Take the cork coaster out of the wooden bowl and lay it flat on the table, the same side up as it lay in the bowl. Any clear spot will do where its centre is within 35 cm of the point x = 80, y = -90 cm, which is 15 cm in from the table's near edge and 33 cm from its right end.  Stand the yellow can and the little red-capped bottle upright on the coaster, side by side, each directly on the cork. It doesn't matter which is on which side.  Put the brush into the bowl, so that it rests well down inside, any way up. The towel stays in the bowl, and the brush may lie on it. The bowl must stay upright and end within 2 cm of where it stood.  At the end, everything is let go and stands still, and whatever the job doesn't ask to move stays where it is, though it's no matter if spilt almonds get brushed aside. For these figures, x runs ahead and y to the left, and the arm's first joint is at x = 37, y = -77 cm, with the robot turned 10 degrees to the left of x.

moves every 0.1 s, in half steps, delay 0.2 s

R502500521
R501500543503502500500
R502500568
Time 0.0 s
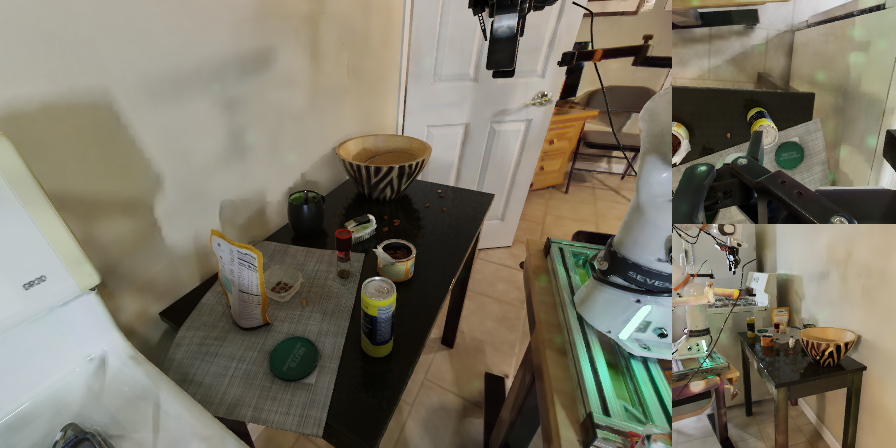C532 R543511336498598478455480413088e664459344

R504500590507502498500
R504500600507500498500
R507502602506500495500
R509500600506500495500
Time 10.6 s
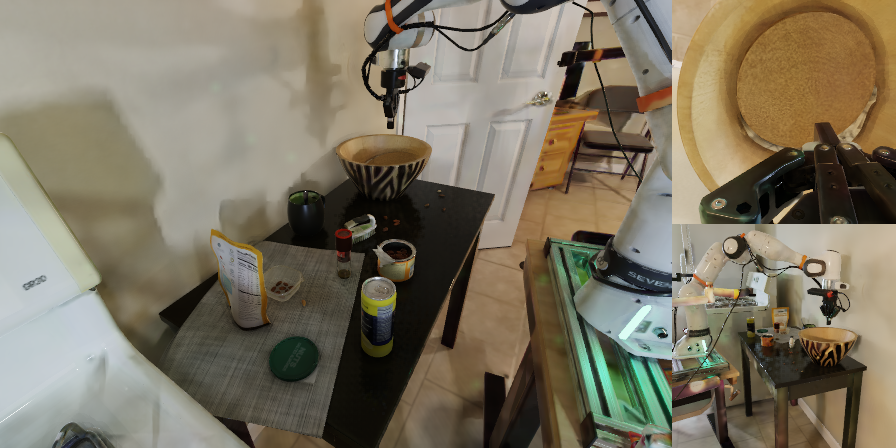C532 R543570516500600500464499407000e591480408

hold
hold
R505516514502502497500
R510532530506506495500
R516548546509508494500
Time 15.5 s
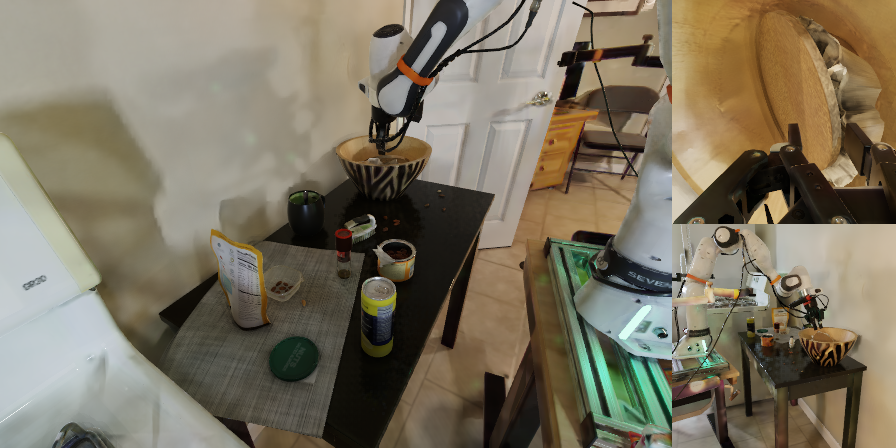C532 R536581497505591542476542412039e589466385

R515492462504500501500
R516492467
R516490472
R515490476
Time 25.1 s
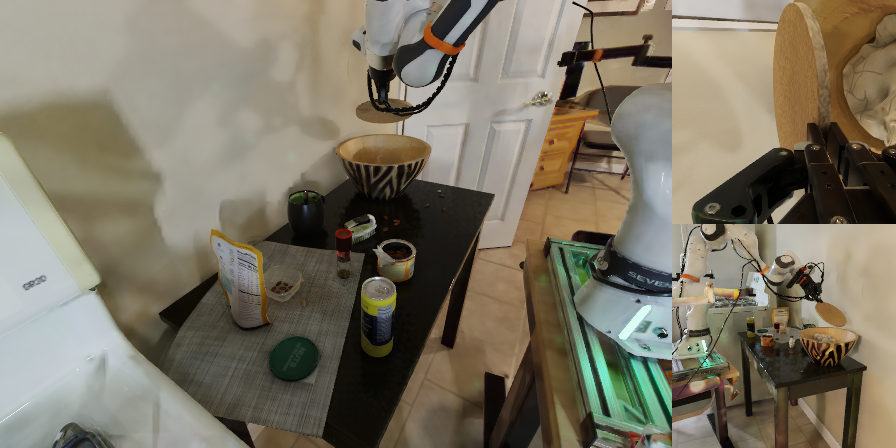C532 R534545499509572569492570429010e594458366

R519506481496506502490
R516506482495504504490
R511506485495502504490
R506504492
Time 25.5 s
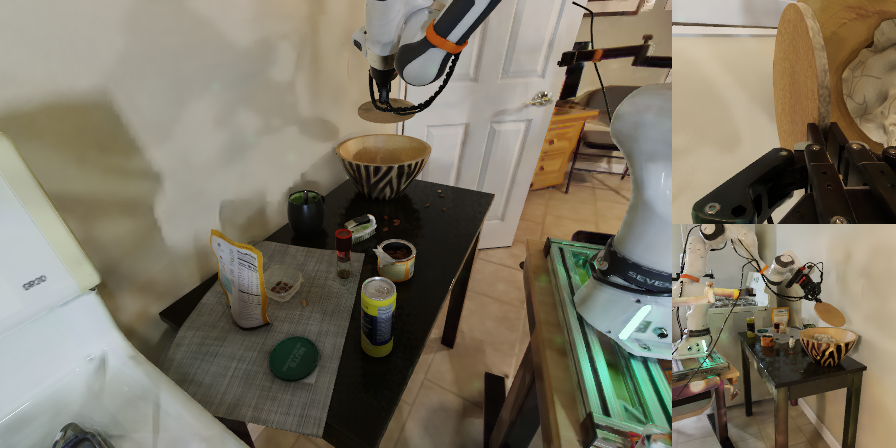C532 R536546498510572569491570429010e595458366

R502502497
hold
hold
hold
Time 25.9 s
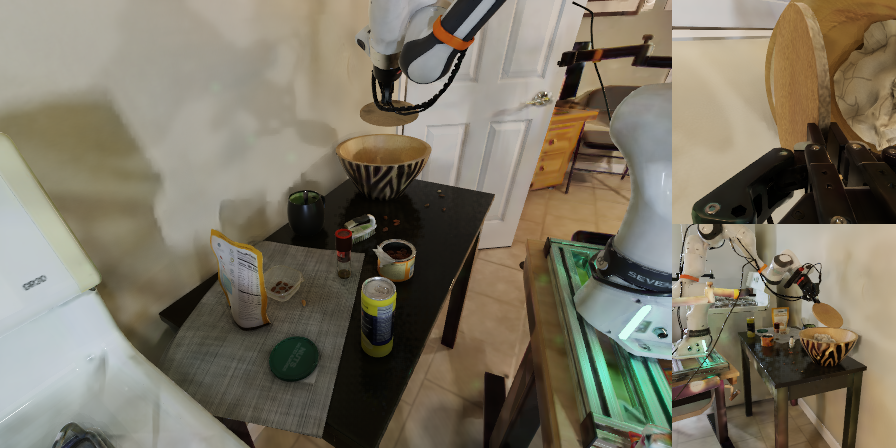C532 R537546496509574567489568427010e599457367

hold
hold
hold
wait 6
R498496503
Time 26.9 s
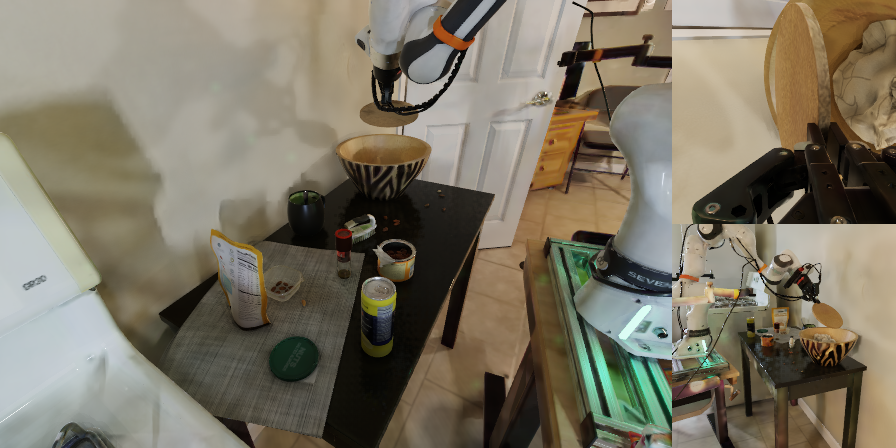C532 R537546496509573567489568427010e599456367

R498496503
R499496502
hold
hold
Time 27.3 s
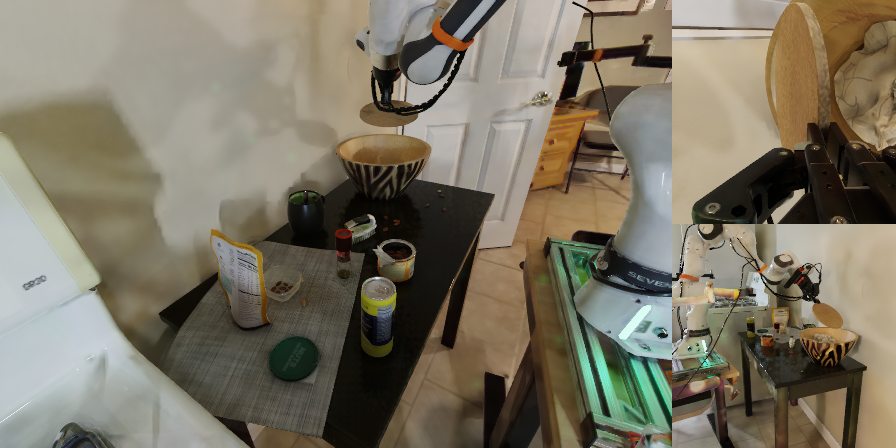C532 R537546496510573568490568428010e598457367

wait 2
R510500480
R519500460
R523500445500500500490
R523512435
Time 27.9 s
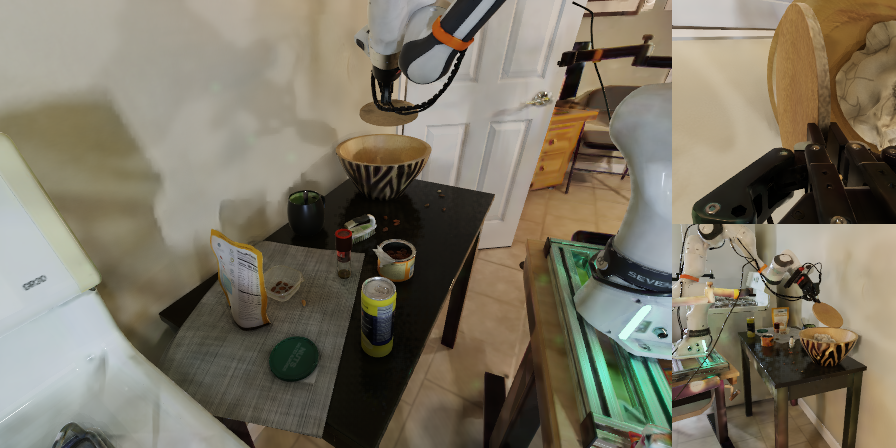C532 R538544496511571569490570430010e600456366

R526528417491498506490e538484448
R532542405489498505490e503496408
R538536397495498504490
R541510399
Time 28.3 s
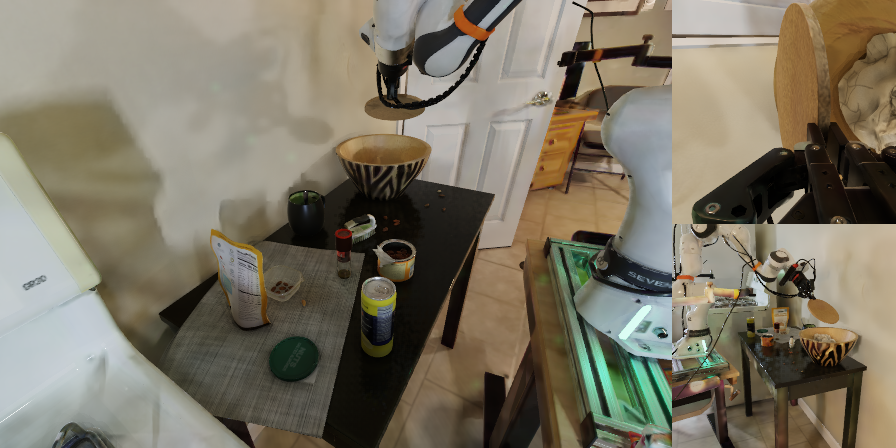C532 R541543489511571570489571430010e607454363

R546494403508498499490
R551488403510498497490
R552490404508498499490
R554494406507496500490
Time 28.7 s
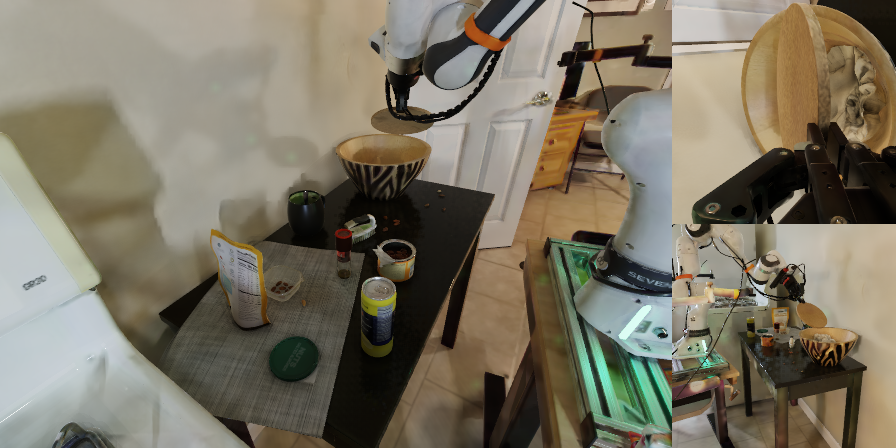C532 R545546474511572568489569429010e606454346

R554496406507496500490
R554498406506496499490
R554498406504496501490
R554502406504496501490
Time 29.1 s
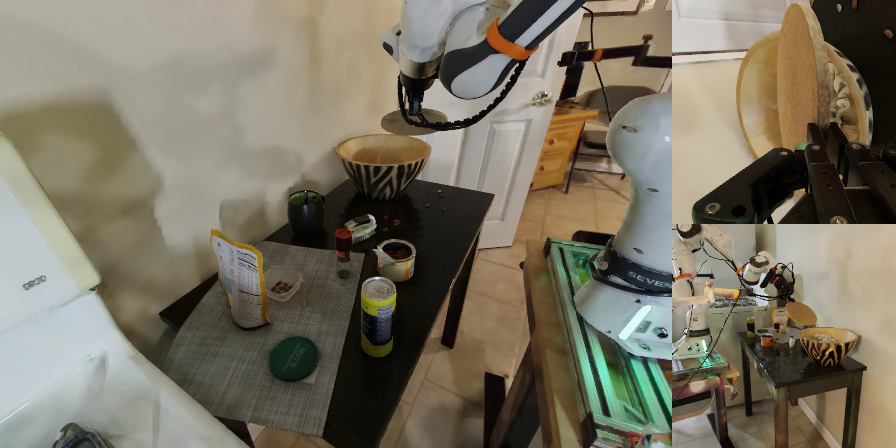C532 R550546463512570570489571430010e609457331

R555504404
R557514405503498500490
R557520405503498500490e582556401
R555536414504498498490e574556413
